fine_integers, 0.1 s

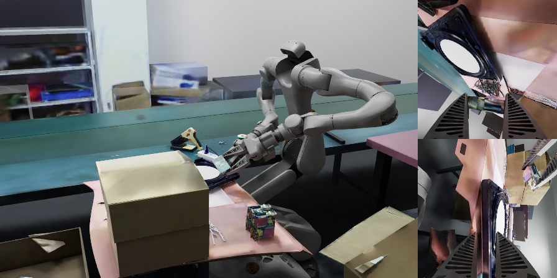R 327 -32 32, 86 38 -34, 31 14 94, 38. L 407 186 135, 79 -31 -52, 7 90 -42, 78. Camera 1006 1629 822, -32 -88 -34, -94 34 0
32698,-3165,3238,11801,18117,12683,3819,40673,18643,13523,-1589,21626,-5245,7820

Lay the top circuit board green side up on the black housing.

32677,-3176,3216,11799,18114,12681,4018,41197,13505,12929,1351,20481,-5052,3785
